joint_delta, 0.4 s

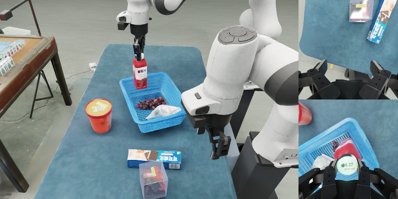R joints 15 13 6 -105 -1 117 -16, 574 -30 269, -2 1 -100, -13 -99 -1, 36. L joints 18 -26 14 -149 7 123 -36, 333 457 263, 0 0 -100, 30 -96 0, 85. Camera 474 871 765, 5 -76 -64, -100 -7 1

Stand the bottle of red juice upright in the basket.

R502561497467483600509474
